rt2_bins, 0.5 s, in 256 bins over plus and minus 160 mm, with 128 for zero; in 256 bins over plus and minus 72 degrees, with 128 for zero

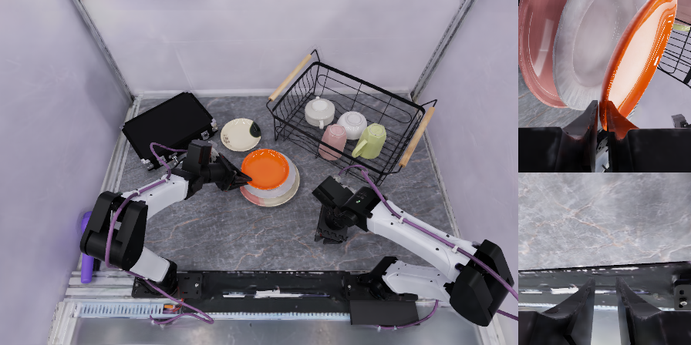R 122 -139 101, 16 16 -97, -24 -95 -20, 21. L 305 79 110, 42 -65 -63, 36 -52 78, 6. Camera -154 7 969, 49 3 -87, 2 -100 -3

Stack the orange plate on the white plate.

0 128 128 128 128 128 128 190 129 126 111 128 127 128 255
